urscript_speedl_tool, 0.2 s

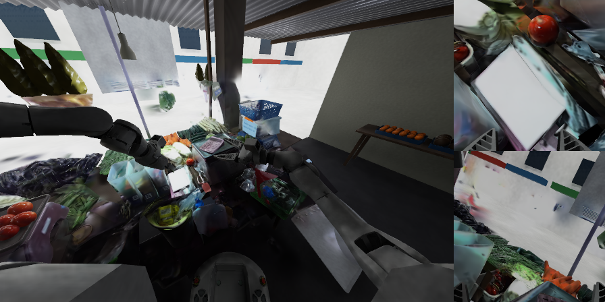R -29 352 561, -88 9 47, 39 -41 82, 104. L -313 454 512, -2 85 52, 98 13 -17, 50. Base. Camera 722, 0 55 83, 100 0 0

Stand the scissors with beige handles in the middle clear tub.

speedl(in_tool([0.000, 0.000, 0.000, 0.00, 0.00, 0.00]), a=5) # right
rq_move(32) # right
speedl(in_tool([-0.006, 0.047, 0.029, 0.02, 0.07, -0.11]), a=5) # left
rq_move(149) # left
set_base([0.000, 0.000, 0.00])
